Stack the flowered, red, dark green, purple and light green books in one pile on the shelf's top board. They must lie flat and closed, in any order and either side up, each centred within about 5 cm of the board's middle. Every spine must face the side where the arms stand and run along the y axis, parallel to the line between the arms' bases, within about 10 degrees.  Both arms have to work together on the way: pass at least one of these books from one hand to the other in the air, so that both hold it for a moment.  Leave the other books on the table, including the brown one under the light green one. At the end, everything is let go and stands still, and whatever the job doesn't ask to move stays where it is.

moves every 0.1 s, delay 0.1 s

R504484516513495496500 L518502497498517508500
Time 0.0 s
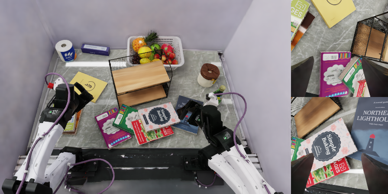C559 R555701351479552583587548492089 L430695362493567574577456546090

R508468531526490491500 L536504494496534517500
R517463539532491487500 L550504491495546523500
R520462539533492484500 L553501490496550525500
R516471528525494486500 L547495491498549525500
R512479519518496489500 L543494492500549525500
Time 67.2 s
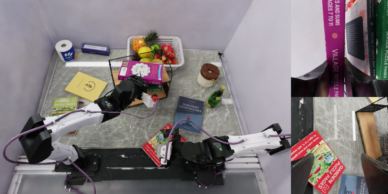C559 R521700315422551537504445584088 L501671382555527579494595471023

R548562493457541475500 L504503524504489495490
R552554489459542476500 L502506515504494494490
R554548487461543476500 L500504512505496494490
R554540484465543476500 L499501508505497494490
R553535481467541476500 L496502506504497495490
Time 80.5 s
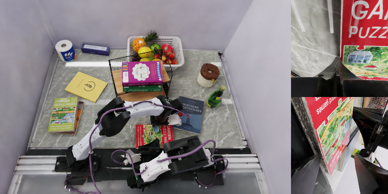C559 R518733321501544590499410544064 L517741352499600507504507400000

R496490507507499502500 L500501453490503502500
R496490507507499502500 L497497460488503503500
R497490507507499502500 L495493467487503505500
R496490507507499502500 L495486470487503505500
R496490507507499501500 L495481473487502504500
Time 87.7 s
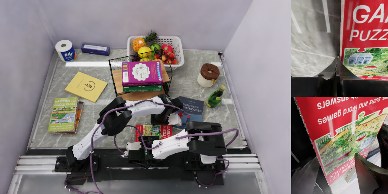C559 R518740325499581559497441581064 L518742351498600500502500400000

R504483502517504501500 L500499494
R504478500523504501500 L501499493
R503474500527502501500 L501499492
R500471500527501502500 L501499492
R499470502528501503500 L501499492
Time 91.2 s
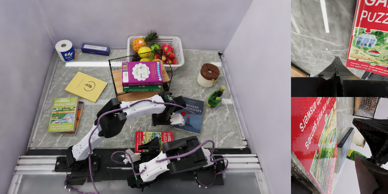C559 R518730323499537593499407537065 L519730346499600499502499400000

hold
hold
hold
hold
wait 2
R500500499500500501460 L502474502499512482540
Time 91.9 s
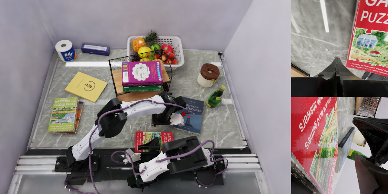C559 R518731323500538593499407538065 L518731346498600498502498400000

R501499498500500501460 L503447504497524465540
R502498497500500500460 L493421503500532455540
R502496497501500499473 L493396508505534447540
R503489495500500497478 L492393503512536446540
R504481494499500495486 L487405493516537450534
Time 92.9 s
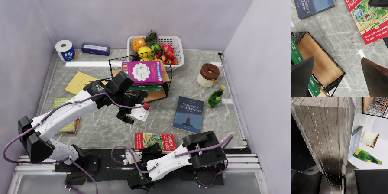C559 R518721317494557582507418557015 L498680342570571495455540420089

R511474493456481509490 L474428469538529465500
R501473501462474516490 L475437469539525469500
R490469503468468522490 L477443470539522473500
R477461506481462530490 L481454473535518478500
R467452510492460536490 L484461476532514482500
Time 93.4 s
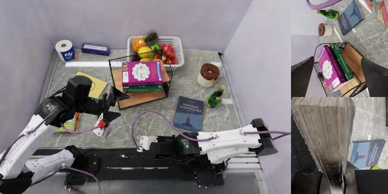C559 R525706317464583543508457590015 L484656332591542501462583460089

R461442514507459540490 L490472482524510486500
R456433517518460542490 L494481487517508490500
R454425519529462543490 L499489494510505493500
R453417520537465543490 L502494499505504496500
R455412517545468542490 L503496499504503496500
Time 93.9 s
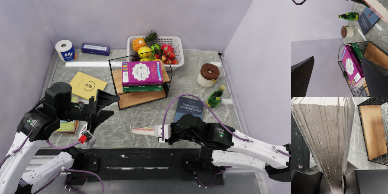C559 R520689325421555527496451587015 L479647327595530503471594483089

R459408514550471542490 L503497499503503497500
R464407508554474541490 L503497499503503497500
R469406504555477540490 L502497499503503497500
R475411498552481538490 L502497499502502497500
R481416494549484537490 L501497499502501498500
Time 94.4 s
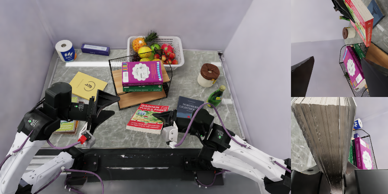C559 R510671331403514519499417555015 L479647327596528502472595485089

R486428489544487533490 L501497499
R490437487539489530490 L501498499
R494451489529492524490
R496463492522494518490
R499470494516496514490
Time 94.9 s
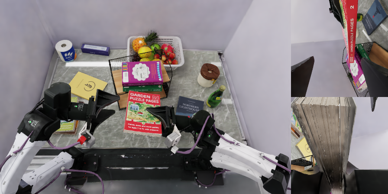C559 R505659330401486505515404525015 L479645327596526502474596488089

R501474496513498511490
R502476497510499510490
R502478498509499509490
R502479498509499508490
R502480498508499508490
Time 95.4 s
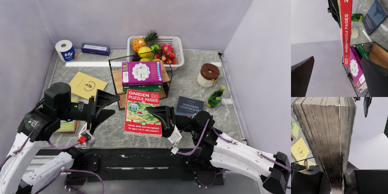C559 R504657329402481502519404521015 L479646327596526502474596488089

R502481498508500507490
R502483499506500507490 L499501501
R503485499505500506490
R503487499504500505490
R502492499502500503490
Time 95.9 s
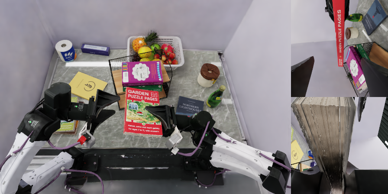C559 R504654328402478500522404516015 L479646327596526502474596488089

R501495500
hold
hold
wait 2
L513499506500497499493
L527496513500494497493
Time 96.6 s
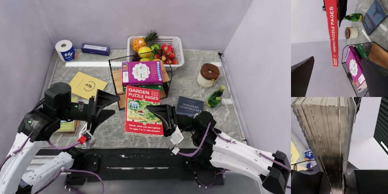C559 R504652328403475499525404514015 L479646327596527502474596487088

L539498511501496497486
L542498513502496497486
L534499513503496497486
L526498510503497497486
L514495507503498496486
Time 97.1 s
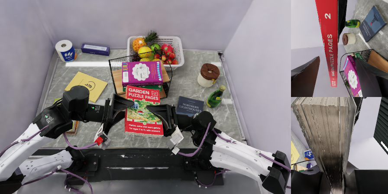C559 R504652328403475500525404514015 L493650326595530498470594484066

L507492504503499496486
L503490502503499496486
L503492502503500496486
L503492502503500496486
R500498500 L503492501503500496486
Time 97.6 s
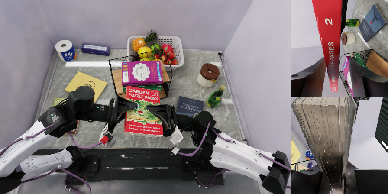C559 R504653328403476500524404514015 L495651327595530499470594484041

R500498500 L502492501503500496486
R500498500 L502493501503500497486
R501498500 L501494500502500498486
L501496500502500499486
L500498500501500499489
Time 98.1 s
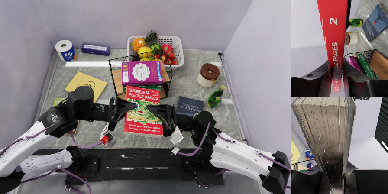C559 R504652328403475500524404514015 L495649327596528500473595486017

L500498500501500500491
L500499500500500500494
L500499500500500500494
hold
hold
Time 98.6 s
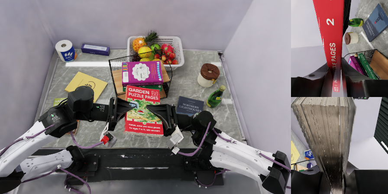C559 R504652328403475500525404514015 L495649327596528500473595486015

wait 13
R499503498500499500540 L500499500500500500485
R499504496500498499540
R507508493499496499540
R515515491497493497512 L500496499
R530523492495494496509 L500493499502501497490
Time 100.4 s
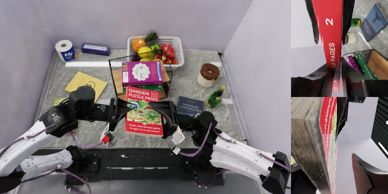C559 R505650327404473499527404512055 L495651327596530500471594484015

R541525492495494496500 L500493499502501497490
R543535504492500494500 L500493500502501497490
R538545516488506492500 L500493500502501497490
R526561535483516489500 L499494500
R519571546479523488500 L500495499
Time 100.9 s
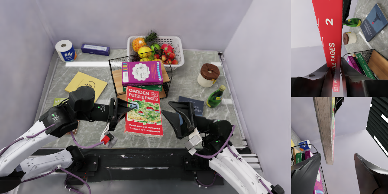C559 R524656331404472509529405508064 L496650327596529500471595485015

R505579548479523483500 L500495499
R499586553479525479500 L500497500
R485584551483520474500 L500499502
R472583545486515471500 L500500503500498500490
R456574534492507471500 L499501509500494501490
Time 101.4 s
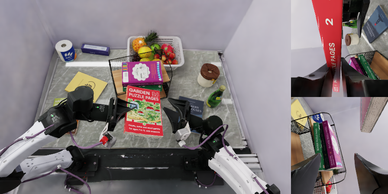C559 R525677346406491534517404520064 L495649327596527499473595486015

R447556524499500473500 L499501515500490501490
R437532515508495479500 L498500532499480501490
R429517511513491484500 L498499547498471501490
R423514503515489487500 L497500566497459501490
R421515498515488488500 L496501577496450500490
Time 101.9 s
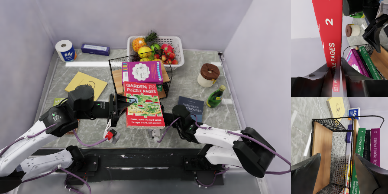C559 R501703353408527528482406529064 L495649335595528514475595482015

R421516493515488490500 L494501581497445499490
R423518489514489491500 L490500581498441498490
R428516487514490492500 L488501577500440498490
R432515485513491492500 L487501573501439499490
R440510485512492494500 L490504564504440500490
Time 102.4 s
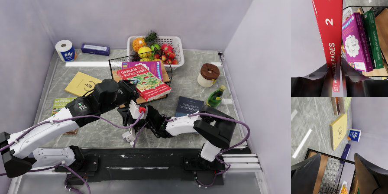C559 R474711351408535518467407514064 L498654359574535557483593467015

R446508485511493494500 L492507557506441502490
R461509486508494494500 L494508546509445504490
R471510488506495494500 L494508538511448506490
R485510490503496495500 L494507529512455506490
R492510491501497495500 L495506523512462505490
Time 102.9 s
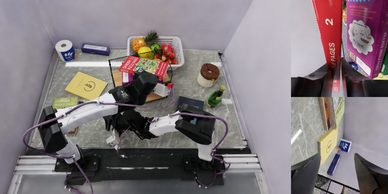C559 R453711348407534515465406500064 L503662384522535591498593464015

R496511491500497495500 L494512515510473504490
R496510491500498495500 L495516511508481503490
R496510491500498495500 L491519506505487503490
R496510491500497495500 L489520503504490503490
R497509492500497495500 L487520499502492505490
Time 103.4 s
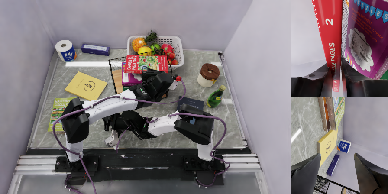C559 R452711347408535515464407499064 L507669391502529596503596471015

R499508495500498496500 L485520498501492507490
R500505498 L485515498500492507490
R500502498 L485510498500492507490
L486509497500492507490
R499498499 L486509497500492507490
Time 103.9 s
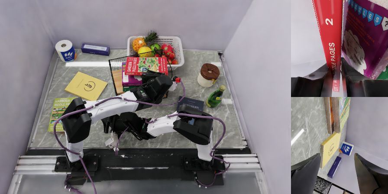C559 R452714346409539513460408498064 L507672392502528596504596472015

R499498500 L486509497500492507490
R499498501 L486509497500492507490
R500498501 L487508497500493507490
L488507497500494506490
L491505497500496505490
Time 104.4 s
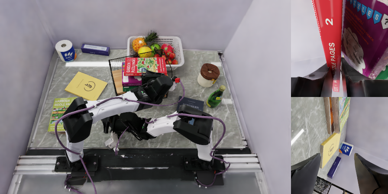C559 R452714346409539513460408498064 L505673391498527596503596473015

L494503498500498503490
L497501499
hold
hold
L501498500
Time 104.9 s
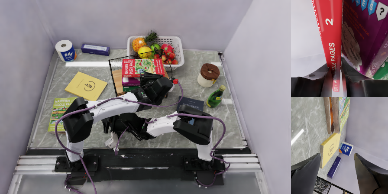C559 R452714346409539513460408498064 L503674391494527596500596473015

L501498500
L501498500
L501498500
L501498500
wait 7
L501504497489501498540
L501510495478501497540
L499508493472501498539
L496514492468499500506
L493525487470499505500
L492529483473498507500
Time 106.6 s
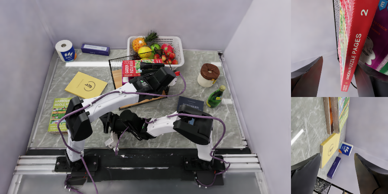C559 R452713346409539513461408498064 L504668391497543590507590457057

L493529474481498507500
L496522469487498505500
L494518463489499504500
L492514458489500503500
L472510460484498503500
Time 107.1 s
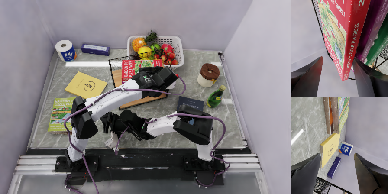C559 R452713346409539513461408498064 L502673385493558581503582442057

L451504464480496502500
L428503472476491500500
L414506479473487499500
L407514482471482498500
L409521481469480497500
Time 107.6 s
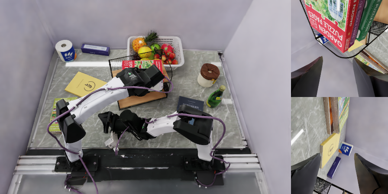C559 R452713346409539513461408498064 L483671377488572569509570429057

L414528475469478495500
L418530472469476492500
R500502499 L421532470471473489500
R501503498499500499500 L424532471473470486500
R495510499498498495500 L427537472475467484500
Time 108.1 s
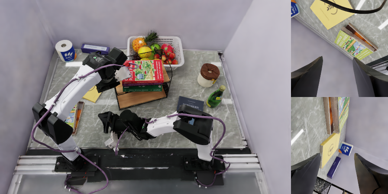C559 R452713346409539513461408498064 L451676376478587544536549421057

R490518500497496492500 L430540474477465482500
R471523505496494488500 L432545477481464481500
R455529510495492485500 L435547480484463480500
R446533514494491483500 L438550485489463481500
R448535516493491482500 L440553492492464481500
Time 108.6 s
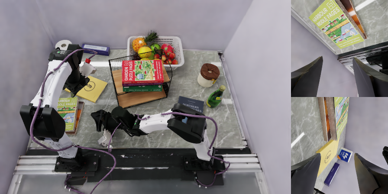C559 R440714348410542507457410497064 L413690370481597513580523445057

R459534516492492482500 L442559494494467483500
R466532514492493482500 L444563495495469484500
R475527512493494485500 L451561493497473486500
R480522511494495487500 L456557493498476488500
R488519507495497490500 L466552492499480489500
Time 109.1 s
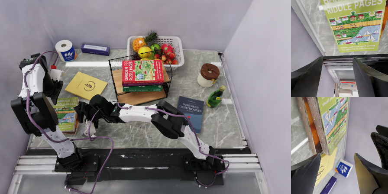C559 R422716356414550500450414497064 L387706367490599503598510481057

R492517506496498492500 L472548490498482490500
R498517502497498494500 L485539489497487490500
R500516500497499495500 L494531489496490490500
R502517499498499495500 L505522491496494491500
R502516499498499495500 L511517493497496491500
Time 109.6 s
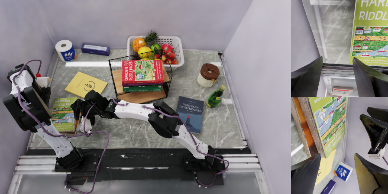C559 R417715359415553497447415497064 L371720364494600502600506502057

R502516499498499495500 L514514494496497491500
R502515499498499496500 L514513494496497491500
R502515499498500496500 L514512494496497492500
R502514499498500496500 L513512494496497492500
R502511499498500497500 L512511493496498492500
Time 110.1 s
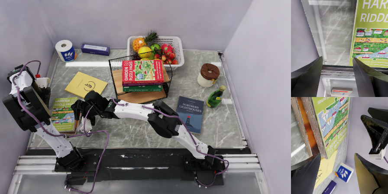C559 R417718359416555496446416497064 L371721364495600502600505504057

R501504500 L510508493496499494500
L507503494497499496500
R499496500 L504500495
R499497500 L502499497
R499497500 L500499498
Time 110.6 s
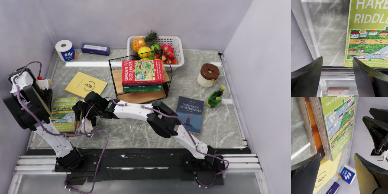C559 R418720359418557495443418498064 L373724363501600499600499506057

R499498500
R500498500
R500498500
hold
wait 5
R496512503501500502500 L496506503502500501460
